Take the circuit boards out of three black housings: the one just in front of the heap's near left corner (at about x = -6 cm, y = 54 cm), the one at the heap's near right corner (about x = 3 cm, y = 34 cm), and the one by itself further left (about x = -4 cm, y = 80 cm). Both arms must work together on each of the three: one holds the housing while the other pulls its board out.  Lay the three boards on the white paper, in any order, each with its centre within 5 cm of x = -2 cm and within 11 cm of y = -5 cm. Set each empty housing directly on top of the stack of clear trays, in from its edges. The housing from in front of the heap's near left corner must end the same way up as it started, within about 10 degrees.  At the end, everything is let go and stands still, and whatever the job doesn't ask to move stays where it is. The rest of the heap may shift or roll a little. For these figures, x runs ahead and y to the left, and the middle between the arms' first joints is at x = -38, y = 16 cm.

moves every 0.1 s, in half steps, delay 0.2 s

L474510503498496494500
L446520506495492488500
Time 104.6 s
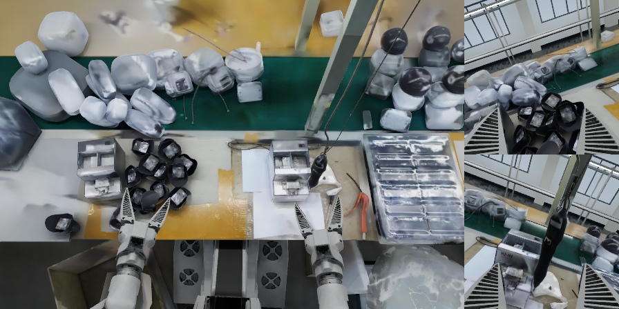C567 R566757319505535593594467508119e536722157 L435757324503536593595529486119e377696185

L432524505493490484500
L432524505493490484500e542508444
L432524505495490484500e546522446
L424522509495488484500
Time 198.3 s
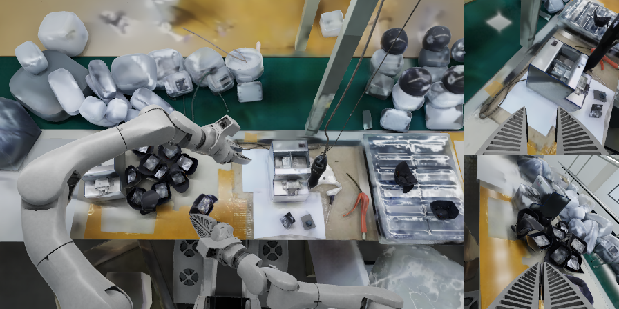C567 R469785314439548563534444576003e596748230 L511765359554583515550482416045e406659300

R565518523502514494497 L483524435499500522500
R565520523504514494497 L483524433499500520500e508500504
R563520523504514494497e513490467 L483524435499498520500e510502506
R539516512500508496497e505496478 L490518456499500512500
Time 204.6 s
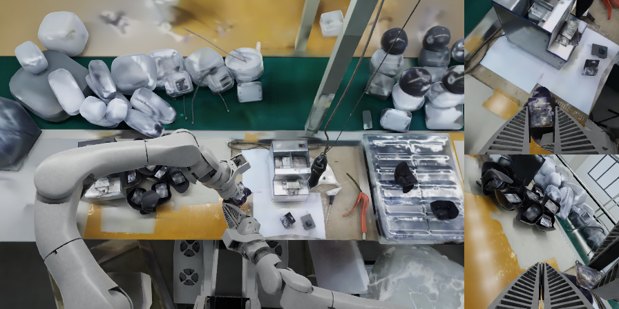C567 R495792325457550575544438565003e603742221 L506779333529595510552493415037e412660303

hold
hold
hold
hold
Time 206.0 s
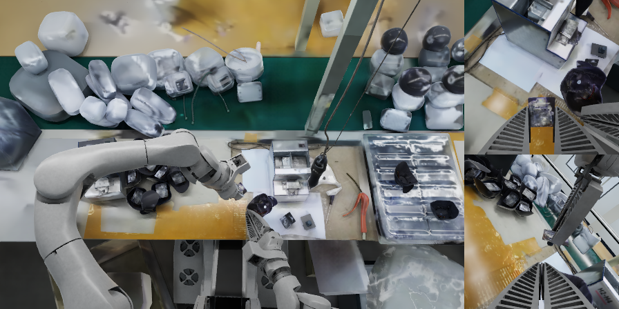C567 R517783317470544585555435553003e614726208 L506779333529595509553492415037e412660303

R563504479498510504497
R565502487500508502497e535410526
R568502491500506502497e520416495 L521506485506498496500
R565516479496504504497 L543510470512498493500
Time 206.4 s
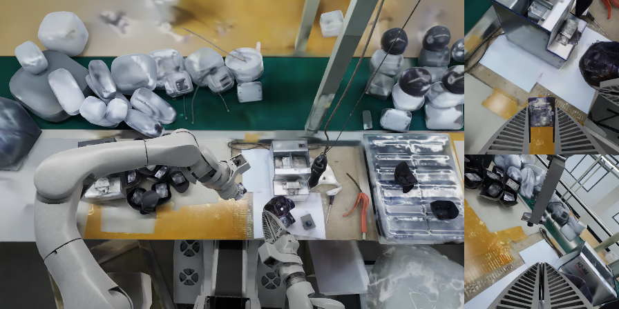C567 R531780317477541588562436546003e620713207 L506779333529595509553492415037e412661303

R577530469490506508497e474454365 L552518460514496491500
R595532468490508508497e461460338 L552524460516496491500
R617536467490510504497e451462340 L548534458510500492500
R613540465490512504497e452468374 L546540462506504492500
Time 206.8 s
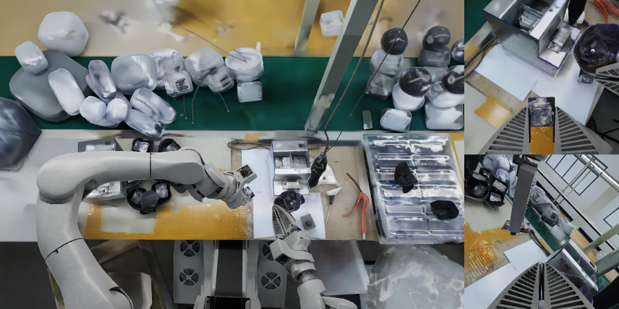C567 R539776320477536590565436542003e620704200 L513781328533593519555498416037e413664304

R587520480494510506497 L541548466506504492500
R576502497500508506497 L539552466504504492500
R572504497500506506497e455506440 L537554466504504492500
R570504499500506506497e449518438 L535552470504504492500
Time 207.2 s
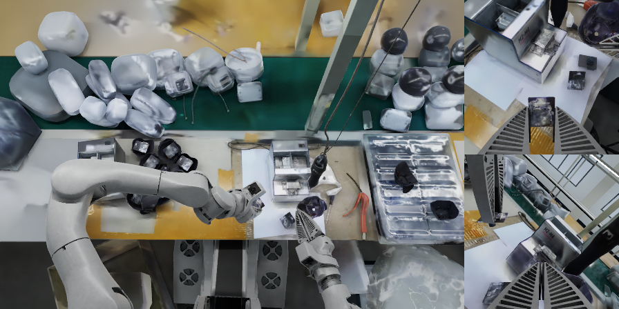C567 R558781316481539590569440540003e612700178 L522789322538589524553500415037e415673307

R578492509504508506497 L533556471504504492500
R574490509504506504497 L533558475504504492500
R570496505502506506497e459526468 L529562481504502492500
R568500501500506506497e450536464 L526562489504502492500
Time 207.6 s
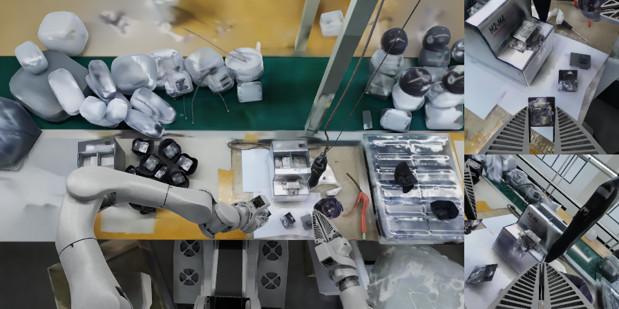C567 R573781316483538591573443537003e605702169 L529799317543586526551500414037e418684308

R576490509504508506497 L514538491
R576490509504508506497 L506514494
R572494505502506504497e467538489 L504500500
R568494505502504504497e460548490
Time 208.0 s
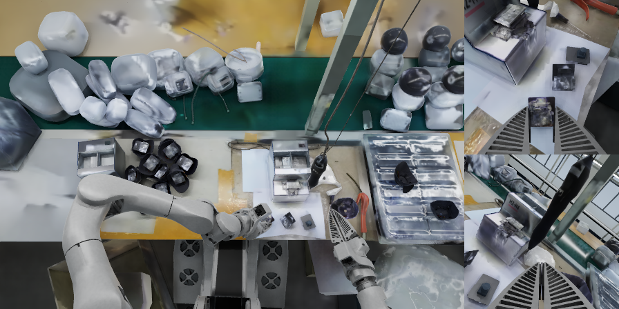C567 R587782316485537592577446534003e598707165 L532809316547584527550500413037e421693308

R576488509504508506497
R574490509504508506497
R570494507502506504497e488534509
R570494507502504504497e486538511
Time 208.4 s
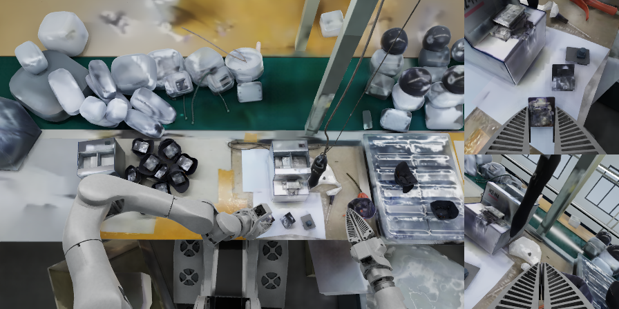C567 R601782317488535593580449530003e594713164 L532809316547584527550500413037e421693308

R572490509504506506497
R572490509504506506497
R570490507504506504497
R568490507504504504497
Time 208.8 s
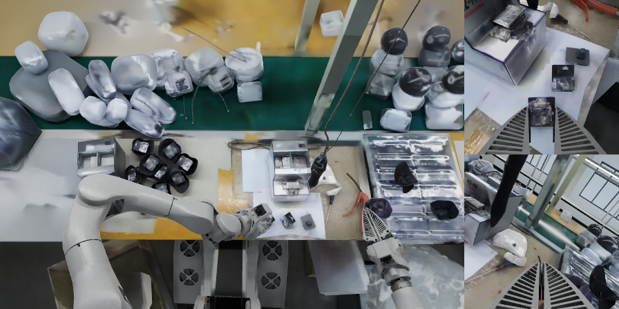C567 R615782317490534593583452527003e593718166 L533809316547584527550500413037e421693308

R568492507502504504497
R570490509502504504497e507526526
R540490508e503520518
R538494508504504502497
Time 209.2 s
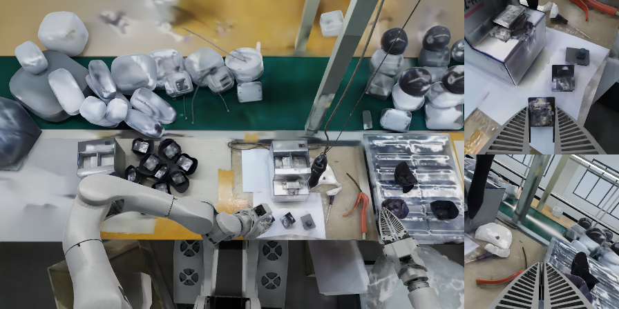C567 R629782318492533594586454523003e595722170 L533809316547584527550500413037e421693308

R540500506502504504497
R538504506
R520500505
R514504505502502502497
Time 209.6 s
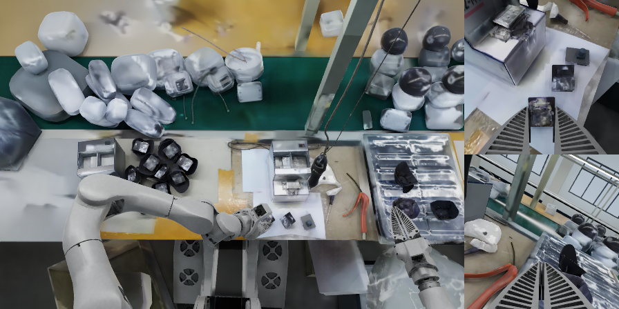C567 R638782318495532594588456520003e596725174 L533809316547584527550500413037e421693308

R512508503
R514506503
R512504505 Le508490504
R508504506502500502497 Le508490504
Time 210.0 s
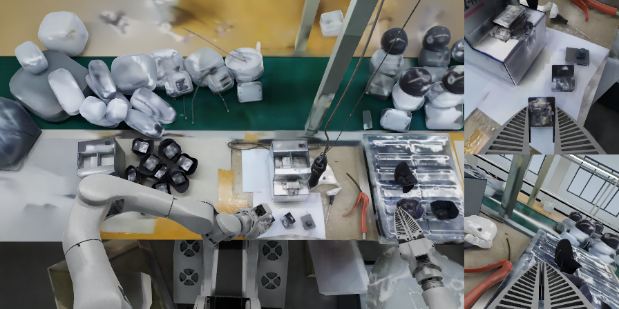C567 R642785319496532595588457519003e596727177 L533809316547584527550500413037e421693308

R506500504 L502496502
R504500504
R504502504
R504502504502500502497
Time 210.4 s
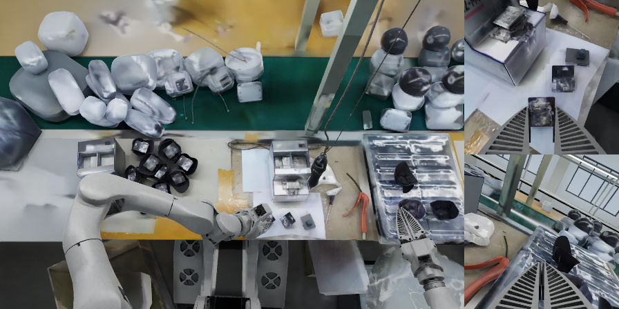C567 R645786319496532595589457518003e597729179 L533809316548584527549500413037e421692308

R504500504
R502498504
R498498502
R496496502
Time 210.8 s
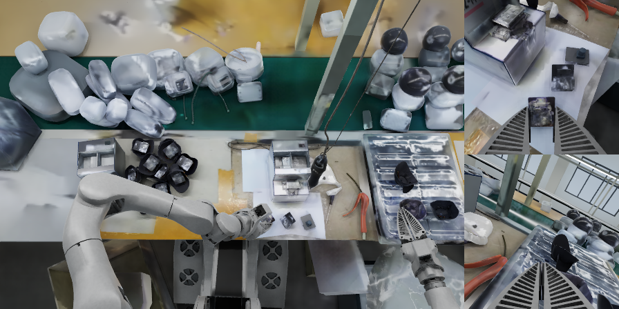C567 R646787319496531595589458517003e597730180 L532809315547584527550500413037e421692308

R496496502
R496498502
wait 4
R500498498500500500540 L500500500500500500535
R500498498500500500540 L500498500500500500535
R500496496500500500540 L500498500500500500521
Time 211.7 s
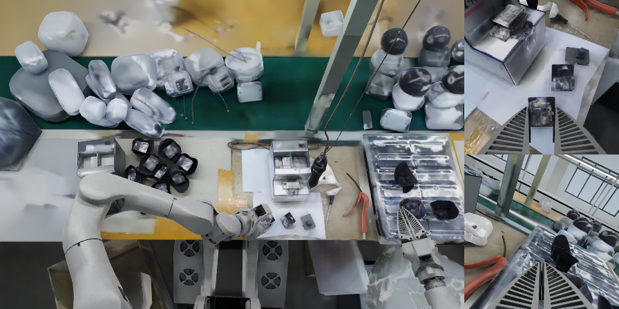C567 R646787319496531595589458518009e597730180 L532809315547584527550500413043e421692308

R502494496500500500540 L498496502
R501484478500502500540 L498496500
R500476462500502500530 L498496500
R500474448500502500514 L488472497
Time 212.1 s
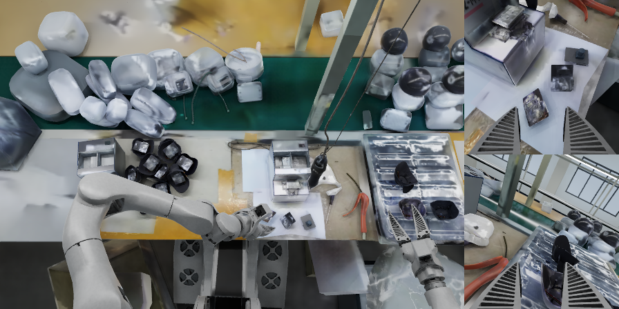C567 R645786318495531595589458518074e597729179 L533808315547584527549500413070e421691308

R497470442500500500505 L480446493
R496472444 L476438495
R498478452 L478444495
R498482462 L482454497
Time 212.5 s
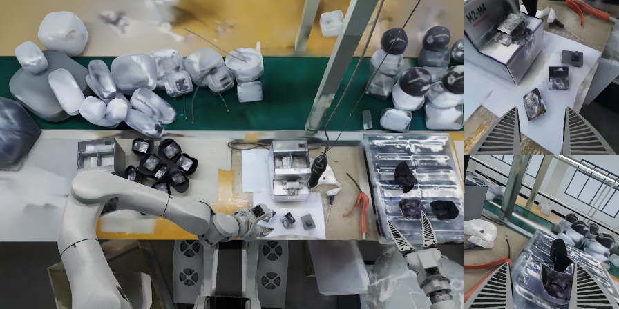C567 R644779309495530595589458518095e594724172 L530802313547584526550499413070e418687308

R501490476 L488474503
R501490480 L490478502
R501486482 L490476498
R501488482e481502487 L490476498
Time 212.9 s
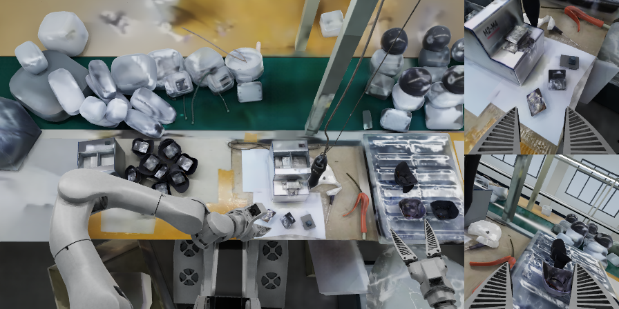C567 R643777303495531595589458518095e592720167 L527794312547584527550500413070e414682306

R503490484e482506491 L492482500
R505492488 L494484502
R504494490 L494488502e500478500
R502496490 L494490500e502478500
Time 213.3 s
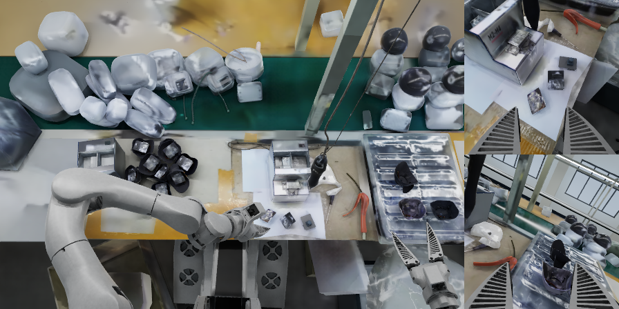C567 R643774300495530595589458518095e590720165 L526790311548584527550499413070e412679306

R504494490 L498486502
R504494490e486508495 L498488500
R504494492e484512497 L496490498
R504496496 L498492500
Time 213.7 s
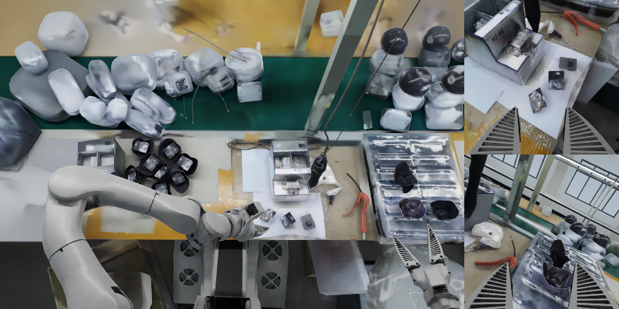C567 R643773298495531595589458518095e589719164 L525788311547584527550500413070e412676306

R504498498 L498496502
R504500498
R504500500 Le504490502
R504500500 Le506490502
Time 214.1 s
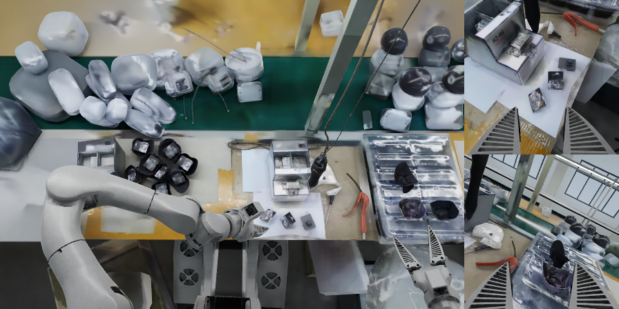C567 R643773298495530595589459518095e587721164 L525787311547584527550500413070e411675305

R504500500 L504496502
R504498500
hold
hold
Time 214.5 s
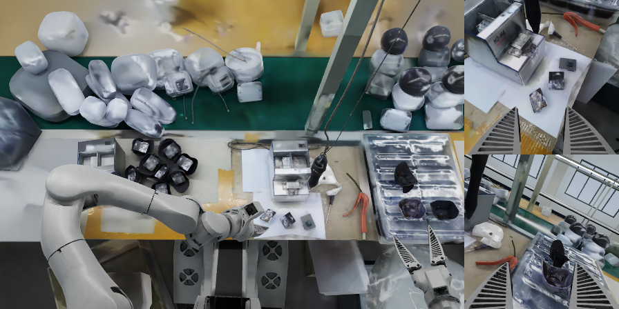C567 R643773298495531595589458518095e587721164 L525787311547584527550500413070e412674305

hold
hold
hold
hold
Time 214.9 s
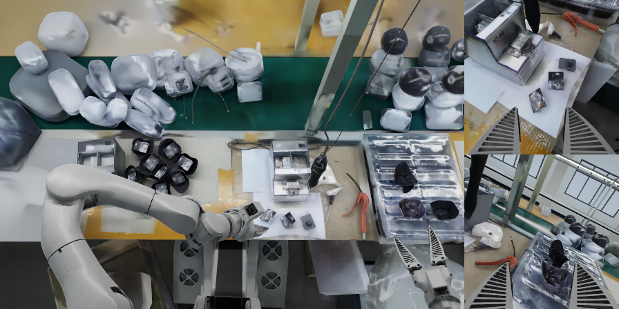C567 R643773298495531595589458518095e587721164 L525787311547584527549500413070e412674305

hold
hold
hold
hold
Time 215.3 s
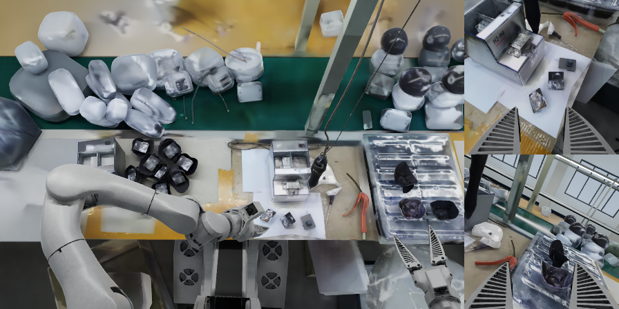C567 R643773298496531595589458518095e587721164 L525787311547584527550500413070e412674305

hold
hold
hold
hold
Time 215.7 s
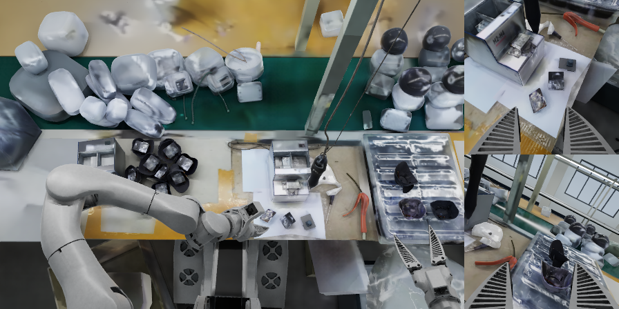C567 R643773298496531595589458518095e587721164 L525787311547584527550500413070e412674305

done
